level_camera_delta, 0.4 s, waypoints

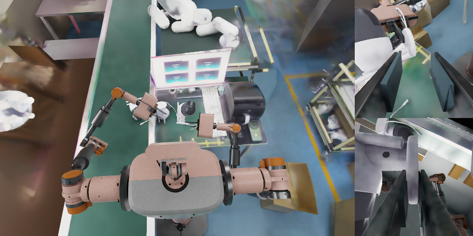R 35 1082 583, -98 11 18, -11 44 -89, 8. L -111 1018 605, 83 50 -25, -49 43 -76, 28. Camera 1309, -2 87 50, 100 3 0

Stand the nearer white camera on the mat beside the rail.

R468518477501483481492 L500500500500500500499
